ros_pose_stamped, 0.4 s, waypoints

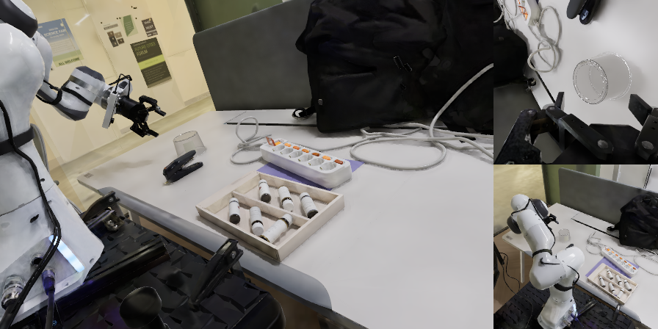R 504 471 132, 40 -62 -67, -36 57 -74, 89. Camera -19 -620 373, 56 73 -38, 68 -67 -29
pose: {position: {x: 0.5043, y: 0.4707, z: 0.1324}, orientation: {x: -0.257, y: 0.878, z: -0.388, w: 0.113}}
gripper: {position: 0.0888}

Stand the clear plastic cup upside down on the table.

finished: true
